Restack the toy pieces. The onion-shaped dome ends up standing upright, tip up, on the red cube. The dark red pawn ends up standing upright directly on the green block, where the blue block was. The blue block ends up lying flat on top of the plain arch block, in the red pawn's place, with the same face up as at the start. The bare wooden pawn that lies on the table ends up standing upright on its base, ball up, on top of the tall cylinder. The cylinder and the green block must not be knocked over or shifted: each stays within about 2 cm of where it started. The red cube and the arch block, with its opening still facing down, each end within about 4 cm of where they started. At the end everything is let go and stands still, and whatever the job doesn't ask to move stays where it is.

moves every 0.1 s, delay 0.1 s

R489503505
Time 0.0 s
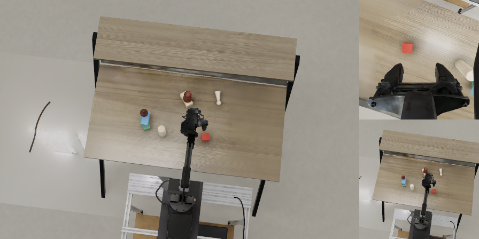C578 R515963341508599487402506481050

R480506509501501501500
R472508514502500502500
R468509517503499502500
R466510516503499503500
R477507510501499503500
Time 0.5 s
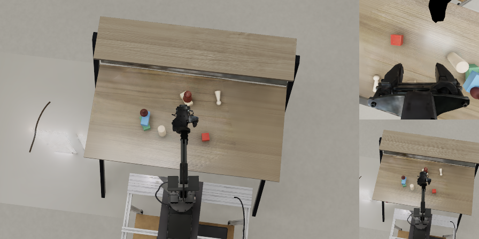C578 R504966346508599489402506482050

R478507510501500502500
R472508514502502503500
R466509516502500503500
R476507511
R476507511502499503500
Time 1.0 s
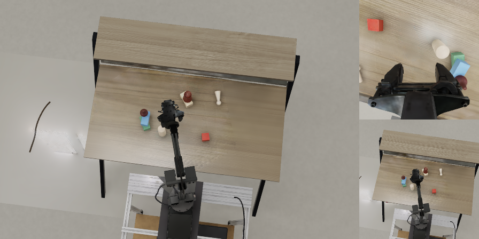C578 R491969352506600492402505481050

R472509514503501503500
R466510515502500503500
R476508510
R478509510501500502500
R476510511502502502500
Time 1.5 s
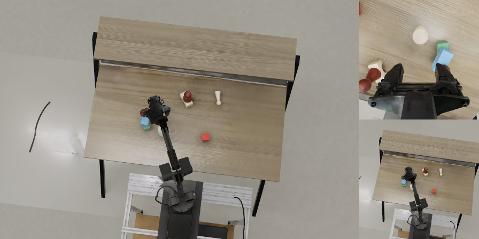C578 R479972358504600496402503480050

R476511511501501503500
R479510508
R486507507501501502500
R488508505
R491507504
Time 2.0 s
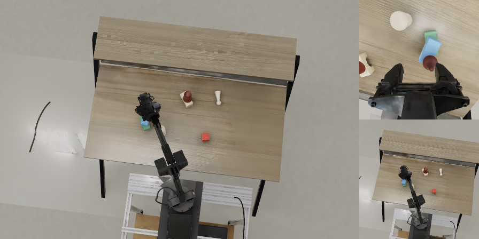C578 R470976362502600499402502481050

R492507504
R493506503
R493506503501501502500
R494506503
R494505502
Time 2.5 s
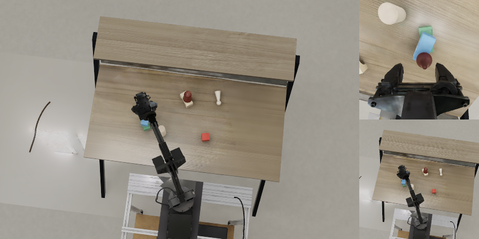C578 R466978364502600500402502480050

R496504502
R497503501
R499501501
R499501500
hold
hold
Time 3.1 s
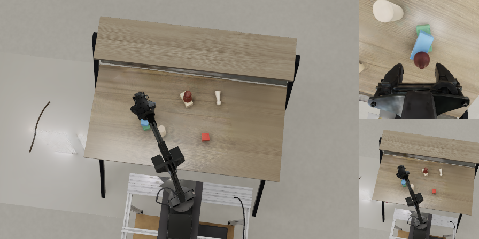C578 R465979364502600500402502480050

hold
hold
hold
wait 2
R501508498499499500500
R500516497
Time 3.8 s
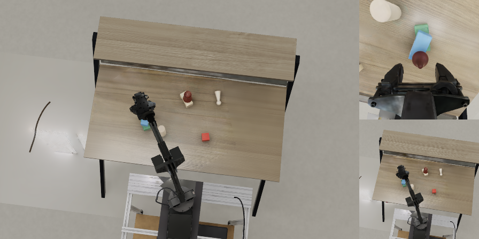C578 R464979365500600501402500481050

R500518497
R502518496
R501514497
R501510498
R501509498
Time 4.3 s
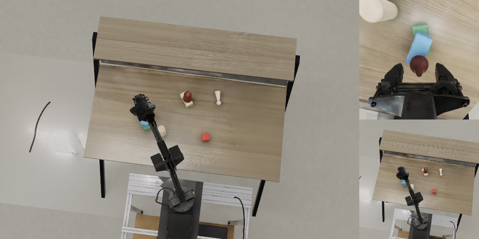C578 R464986365500600501402500481050

R501509498
R501510497
R502507498
R502504497498499500470
R501503498499499500470
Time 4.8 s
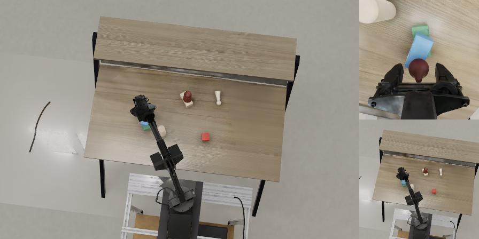C578 R464989365500600501402500481044

R501500499499499500483
R502498499500499499490
R502500498499500499490
R502500499499500500490
hold
R502500499
R501500498
R501500498
hold
R501495500501499500490
R500490500503499501490
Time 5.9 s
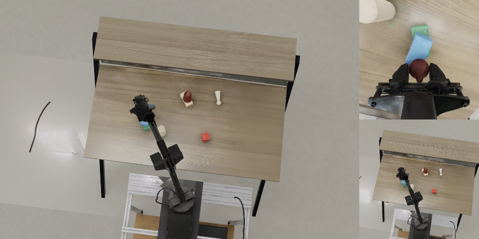C578 R464989365499600501402499480031

R501483500501500500490
R503475500500501499490
R517470495500503500490
R530467491502505500490
R537476488502505500490
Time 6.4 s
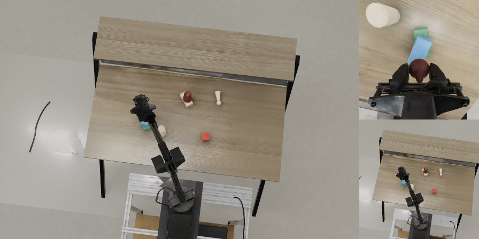C578 R466981362499600500402499481031

R541489488501506500490
R539495488500506500490
R527496492501504500490
R527497492502504500490
R532500489501504500490
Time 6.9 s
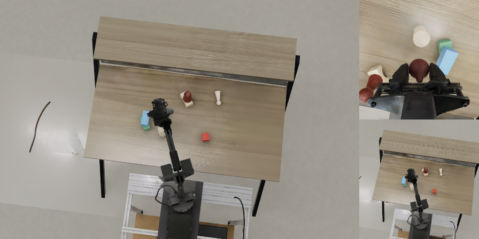C578 R482976357499600499401499487031

R538500488501506500490
R528498493502505499490
R527498492502505500490
R532500489502504500490
R538500487501506500490
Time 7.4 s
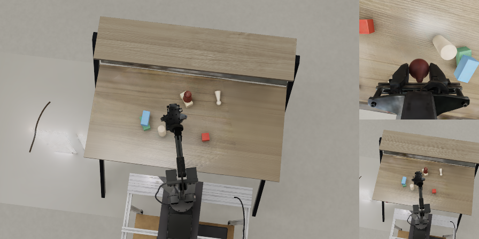C578 R496977352499600499400499492031

R527499492501505500490
R526500492501505500490
R527502490501504500490
R529502489501505499490
R524501491502504499490
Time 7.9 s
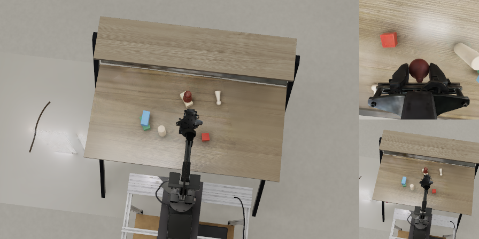C578 R510978347499600499400499498031

R518500494502503500490
R515501495501503500490
R513502496
R511503496
R509502497501502500490
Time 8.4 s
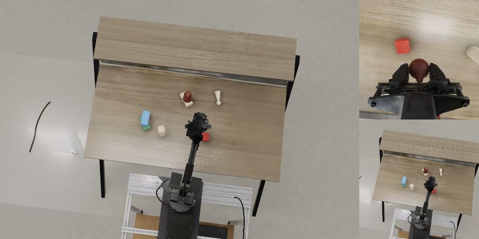C578 R517979344499600499400499501031

R508502497
R508502497
R509502497501502499490
R507501498
R504500498
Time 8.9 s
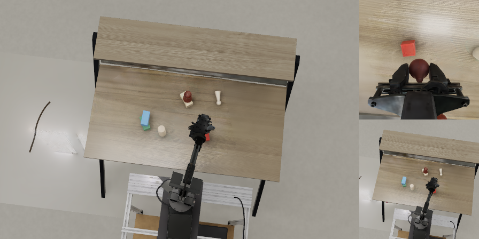C578 R520981343499600500400499503031

R503500499
R503500499
R503499500
R503499500
R502499500
hold
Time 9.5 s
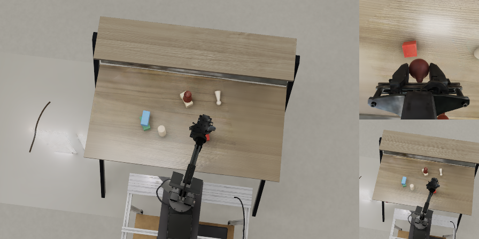C578 R521981343499600500400499504031

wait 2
R508509497499501500490
R515518493499503500490
R511515494499503501490
R505517496498502501490
R501520498
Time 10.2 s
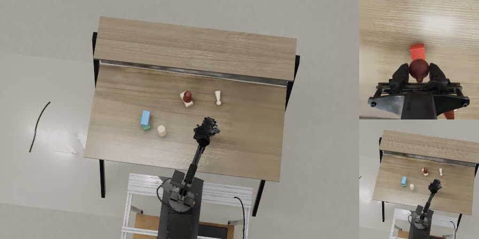C578 R525985342500600502400500506031

R500520498
R500517498
R500513499498501501490
R499512498
R500511499
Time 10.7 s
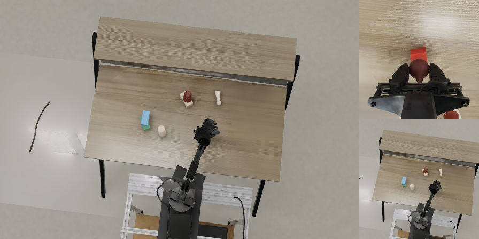C578 R526992342500600502400500506031

R499510499
R499511499
R499511499
R499508499
R499504498
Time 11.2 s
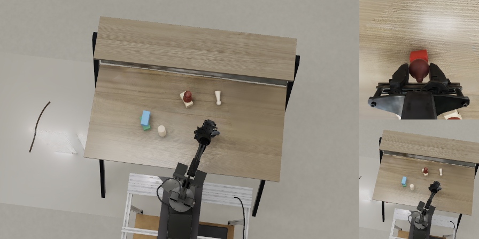C578 R526995342500600501400500506031

R499503499
R500503499
R499503499
R499503499
R499502500
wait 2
R499501500500500501520
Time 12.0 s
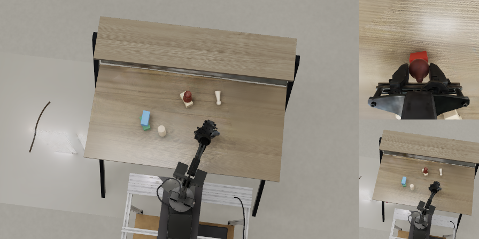C578 R526996341499600501400499507031

R500500500500500500520
R500501499500500500513
hold
hold
hold
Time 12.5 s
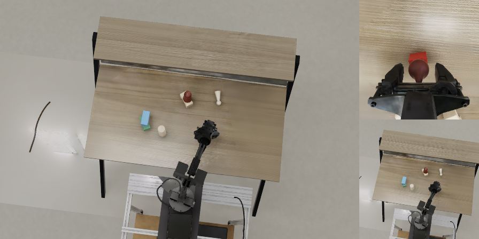C578 R526996341499600500400499507049

hold
R501485501
R502471501501500499500
R500459502
R500450504502501498500
R487457509502501498500
R473466513502501498500
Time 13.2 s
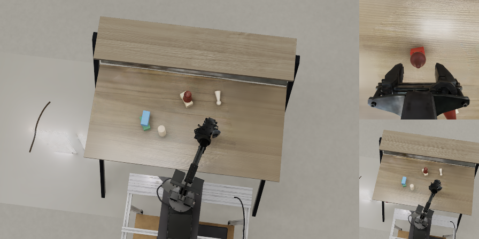C578 R525982341498600499401498510049

R464479514
R462487515501497499500
R464490514501498499500
R465493513
R463497513500498498500
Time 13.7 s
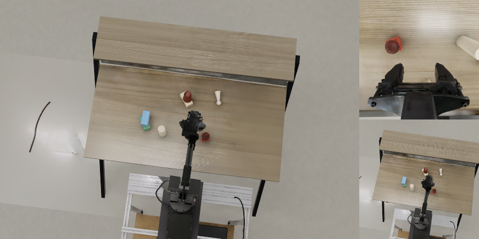C578 R510975347498600502401498514049

R463497513
R463499512499497499500
R462500512499498499500
R463500512
R463500512
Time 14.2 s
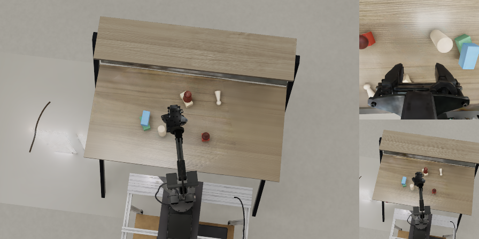C578 R492974352498600502401498516049

R462501511499498498500
R463502511
R465505510499498499500
R470507508
R475507506499499499500
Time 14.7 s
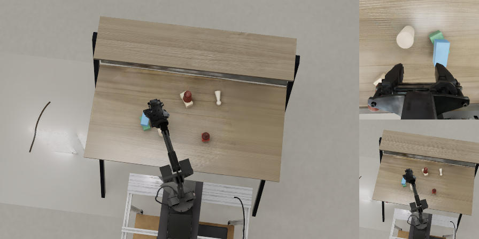C578 R476976358499600501401498517049

R479505505
R482504504
R486505503501499499500
R489506502
R491505501
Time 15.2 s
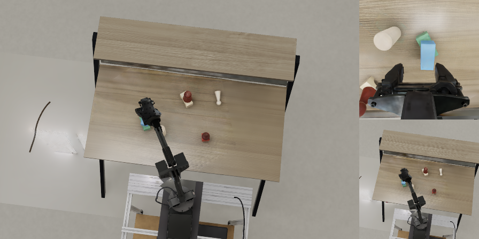C578 R469980359499600500402499517049

R492504502
R492505502
R491505502501500499500
R492503502
R494501502
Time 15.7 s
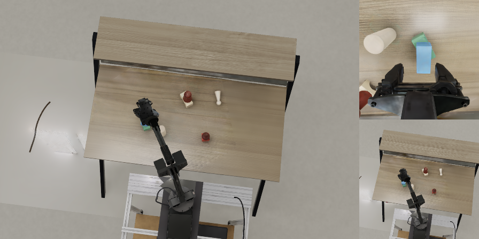C578 R467983360500600499402500519049

R495498502
R495498502
R496498501
R496498501
R497498501
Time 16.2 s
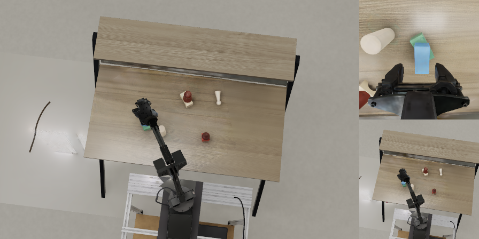C578 R466983360500600499402500518049

R498499501
hold
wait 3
R502511499499501500500
R504521499498503501500
R503516498498503501500
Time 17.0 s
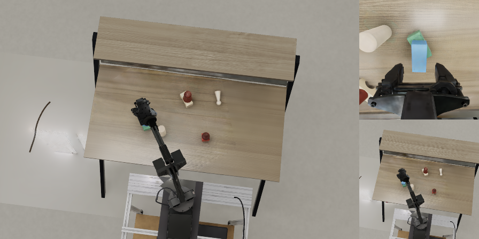C578 R465984361499600502402499518049

R504516496497502500500
R502517498
R502518497
R502515496
R502512497
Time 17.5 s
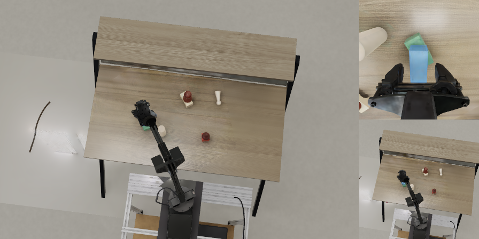C578 R465992361500600501402500518049

R502511497
R502510497
R502509497
R502507497498502501467
R502504497498501500467
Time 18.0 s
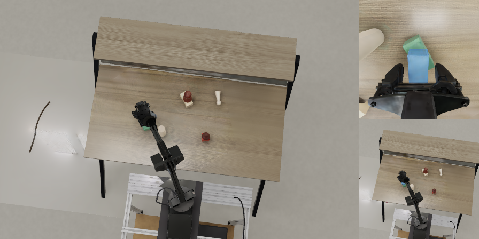C578 R465996361500600501402500518043

R502501498499501501480
R502498498500502501490
R502499498499501501490
R502499498499501501491
R502500498
R502500498
R502501498
R502501498
R502500498
R501501498
R501500499
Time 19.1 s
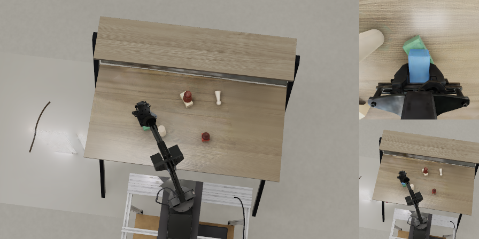C578 R465996361500600501402500518027

hold
hold
R501495500501500500490
R500491501503500501490
R500485502502499500490
R501478503500499500490
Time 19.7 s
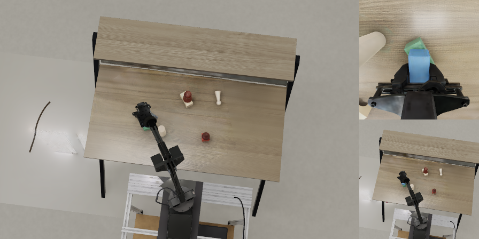C578 R465995360499600500402499519027

R513482509500495500490
R523487518503491501490
R530500519502492501490
R530509518501492500490
R526511517502493500490
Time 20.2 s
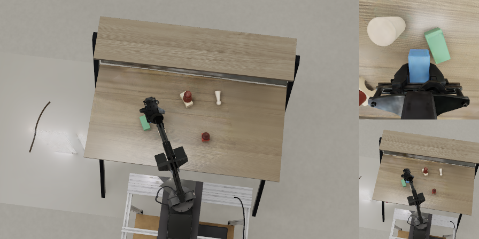C578 R474992363500600499400500505027

R516508512501496500490
R511509510501496500490
R509511510502495501490
R508512509502496501490
R508509508502497500490
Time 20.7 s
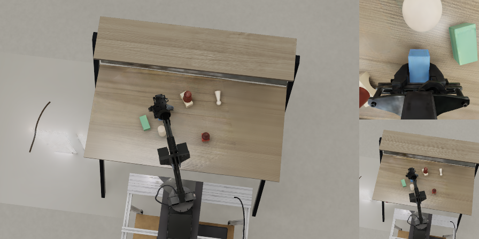C578 R482998367500600498400499495027

R506507507502497500490
R503506505
R501506504
R500506504
R500507504
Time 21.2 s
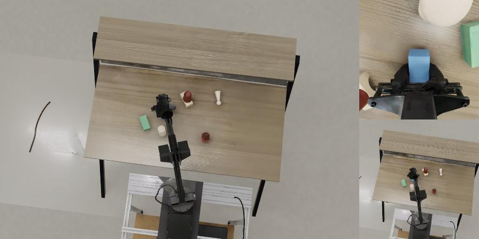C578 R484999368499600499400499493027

R499507503
R499504503
R500501503
R500501502
R500501503
R500501502
R500500502
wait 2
R500500501500500500524
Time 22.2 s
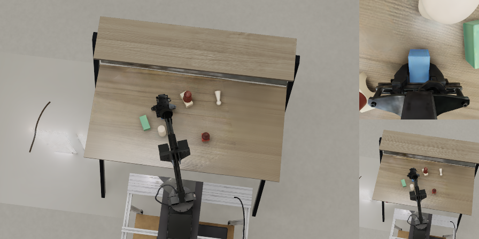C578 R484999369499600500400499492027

R500500500500500500524
R501500500500500500516
R500498501
R500498501
hold
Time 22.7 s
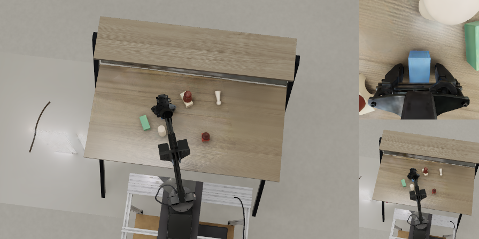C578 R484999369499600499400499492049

R500484500
R501469501
R503455502501499499500
R504445504502497499500
R512447506501496499500
R520452509501496499500
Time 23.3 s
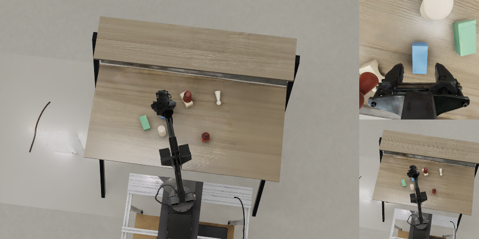C578 R484988369499600498401499489049

R527469512501497499500
R528484512
R524492509500500499500
R519495507499499499500
R514497504
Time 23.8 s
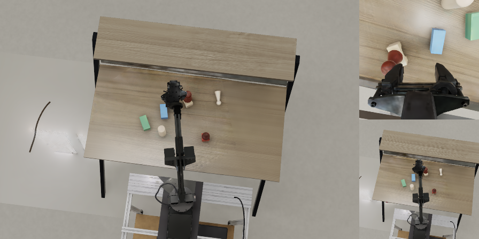C578 R495975375499600501401499485049

R512499504499499499500
R510500503
R509501502
R508500502
R508499503499499499500
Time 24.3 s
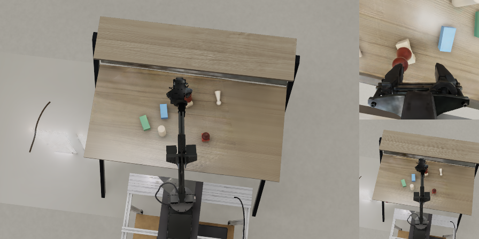C578 R500975377499600501401499484049

R508500503
R508501501
R505501500
R502500499
hold
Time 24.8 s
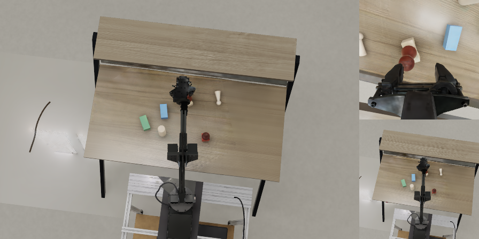C578 R503975378499600501401499483049

hold
R510504504499498500500
R518508509
R516517507
R510522501
R503520500499499500500
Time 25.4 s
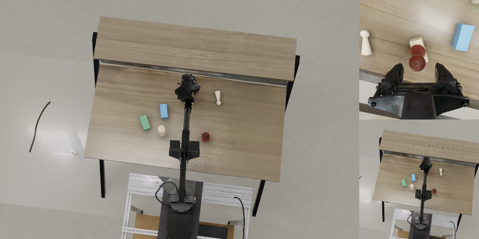C578 R508978381499600500402499482049

R500515499
R500514499
R500512499
R500511498
R500511498
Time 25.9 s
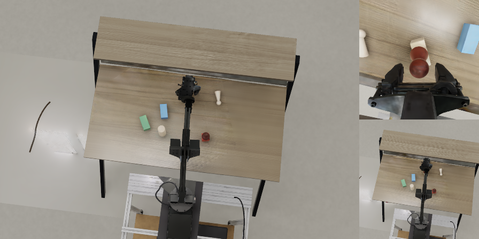C578 R508984382499600500402499481049

R500510498
R500507498499500500471
R500505499500500500471
R500500500500499500483
R501498500500500500490
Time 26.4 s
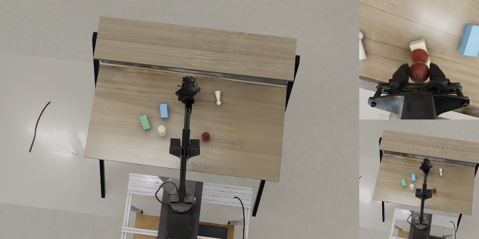C578 R508986381499600500402499480031

R500499499500500500490
R500500499500500500490
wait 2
R500494500502500500490
R500489501503500500490
R499484499
R499479498500500500490
R486481492
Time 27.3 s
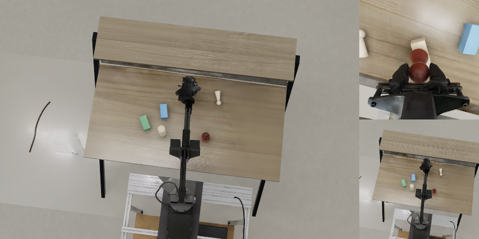C578 R508984381499600500402499480031

R473484488
R474486488
R466492487500497499490
R462497485
R461498483
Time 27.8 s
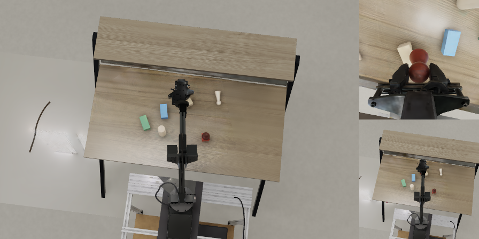C578 R500978375499600499402499483031

R473497489
R473498489500498499490
R468500486
R463500483
R472499488501497499490
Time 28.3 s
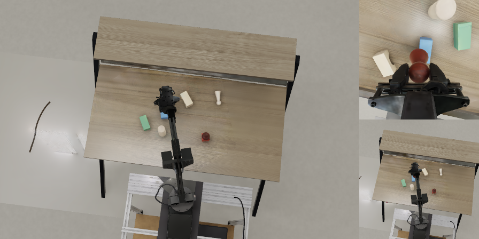C578 R485979369499600498401498483031

R474501488501497499490
R469502485
R466502483500498498490
R473501488500497498490
R480504490501497499490
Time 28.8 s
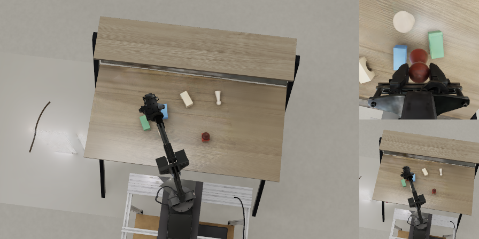C578 R472980362499600498402499482031

R483507491
R484507491
R485505492
R488504493
R493506495
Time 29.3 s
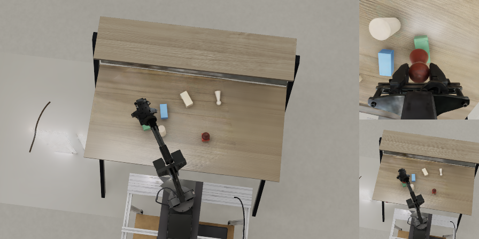C578 R465983359499600498402499482031

R496507497
R497508498
R498508498
R498509497
R498508497
